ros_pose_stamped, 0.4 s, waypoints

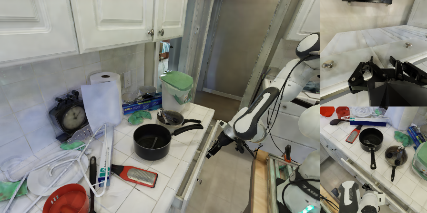R 348 -167 -96, 37 28 -88, 2 95 31, 62. Camera 315 551 585, 40 -76 -51, -86 -50 7
pose: {position: {x: 0.3475, y: -0.1666, z: -0.0956}, orientation: {x: 0.038, y: 0.970, z: 0.154, w: 0.185}}
gripper: {position: 0.0623}

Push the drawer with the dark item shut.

pose: {position: {x: 0.4049, y: -0.1664, z: -0.0924}, orientation: {x: 0.037, y: 0.957, z: 0.152, w: 0.245}}
gripper: {position: 0.0619}
